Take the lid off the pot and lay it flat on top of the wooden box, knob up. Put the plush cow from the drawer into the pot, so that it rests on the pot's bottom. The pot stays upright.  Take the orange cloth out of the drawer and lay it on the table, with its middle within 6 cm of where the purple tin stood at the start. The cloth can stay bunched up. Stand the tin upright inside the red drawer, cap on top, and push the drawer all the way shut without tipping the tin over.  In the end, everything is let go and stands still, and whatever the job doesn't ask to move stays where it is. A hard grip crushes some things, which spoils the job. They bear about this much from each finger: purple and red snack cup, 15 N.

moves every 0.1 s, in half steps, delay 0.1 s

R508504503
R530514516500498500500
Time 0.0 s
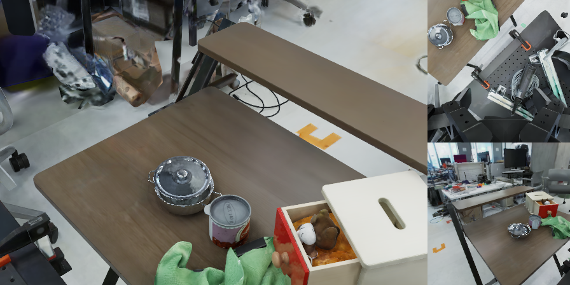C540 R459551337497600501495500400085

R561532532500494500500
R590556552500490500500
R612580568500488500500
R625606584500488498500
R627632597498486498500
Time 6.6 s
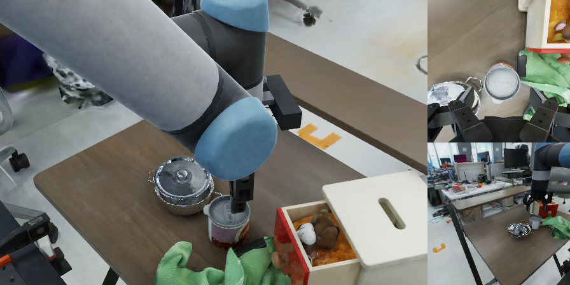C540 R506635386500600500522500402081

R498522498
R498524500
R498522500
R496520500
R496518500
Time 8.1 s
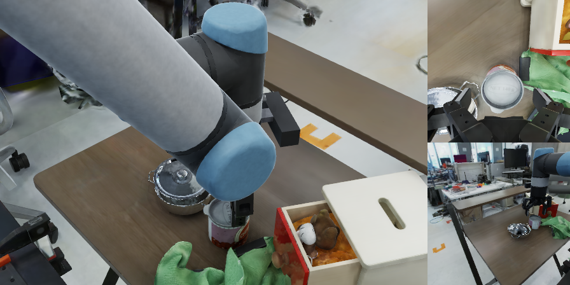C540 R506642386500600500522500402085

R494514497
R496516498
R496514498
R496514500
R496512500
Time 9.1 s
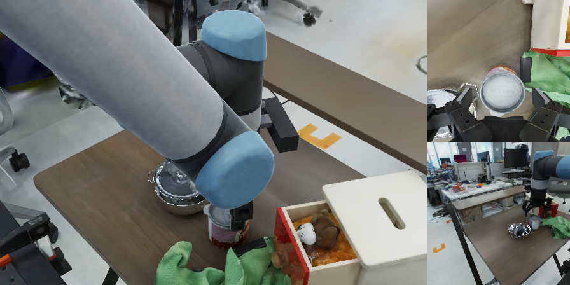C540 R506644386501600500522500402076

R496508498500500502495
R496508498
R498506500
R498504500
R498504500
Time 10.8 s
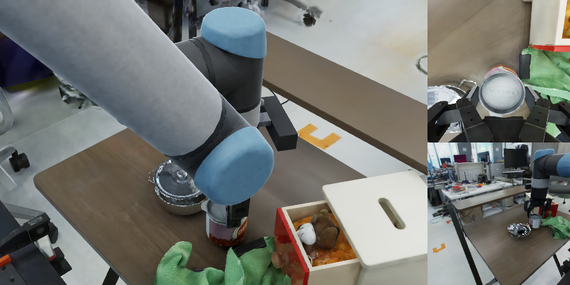C540 R505642385499600500522500402064

R506460503
R506460503
R506458503
R506468503
R508478503
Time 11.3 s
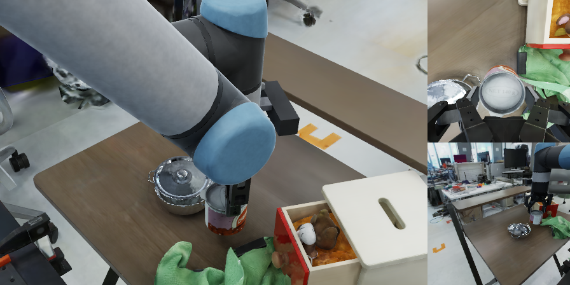C540 R505636385499600499522500402064

R508488503
R508488503
R506488503
R506488503
R506492503
R504496502
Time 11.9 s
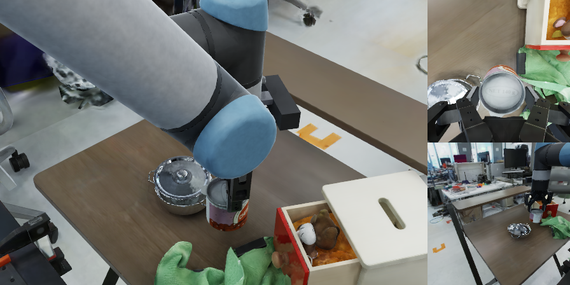C540 R505634386500600500522500402064

R502496502
hold
hold
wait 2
R508500515
R530502554
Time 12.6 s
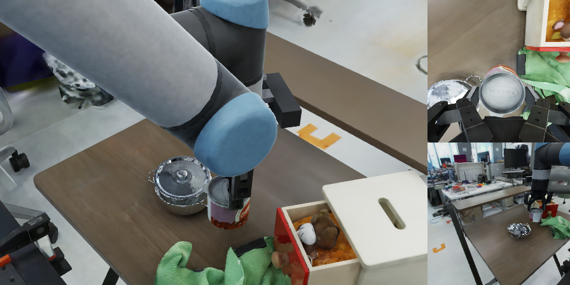C540 R506633386500600500522500402064

R551504607
R560508647
R553510660
R537514642
R518514599
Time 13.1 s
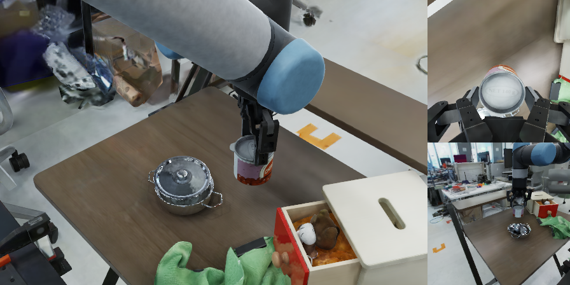C540 R517633412501600500522500402064

R504512545
R497510512
R494510499
R494510499
R496508498
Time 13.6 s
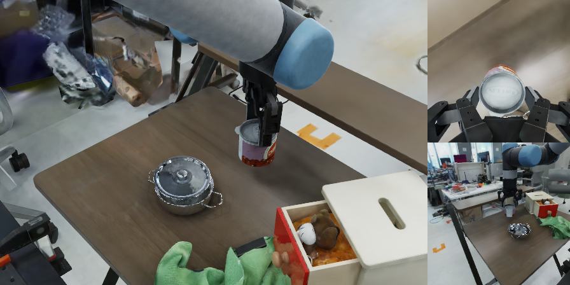C540 R519634421500600500522500402064

R498506498
R498504500
hold
hold
hold
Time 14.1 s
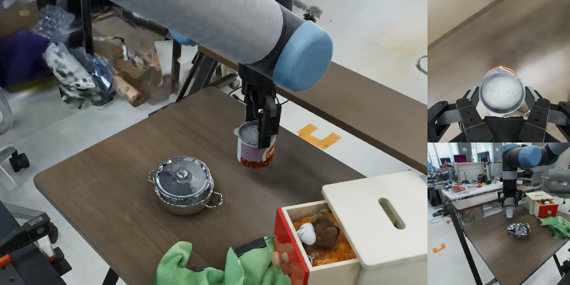C540 R518635421500600500522500402064

R500510500
R500518500
R500526500
R500526498
R500526498
R500524500
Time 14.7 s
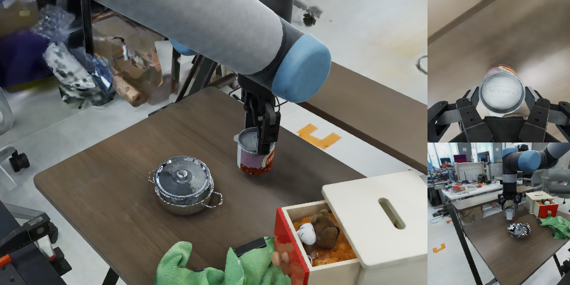C540 R518639421500600500522500402064

R500516500
R500516498
R500514500
R500514500
R502512500
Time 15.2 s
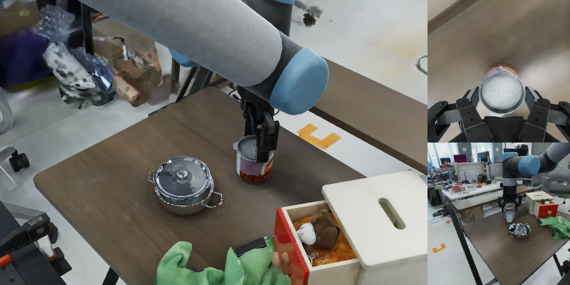C540 R518643421500600500522500402064

R502510500
R502508500500500500509
R502502500500500500509
R502500500500500500507
hold
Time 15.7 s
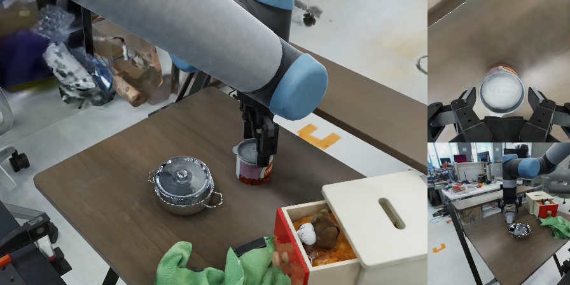C540 R518645421500600500522500402073

R502490500
R502482500
R502476500
R504472500
R504470500
R504466502
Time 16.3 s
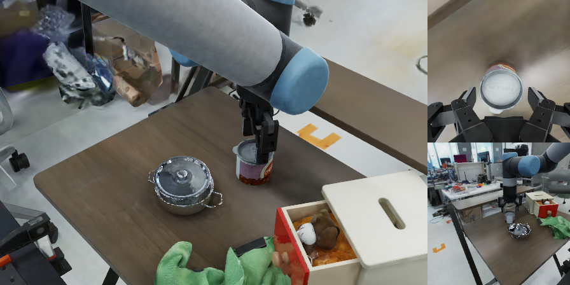C540 R518643421499600499522500402072

R506474503
R506482503
R504488502
R504488500
R504488500
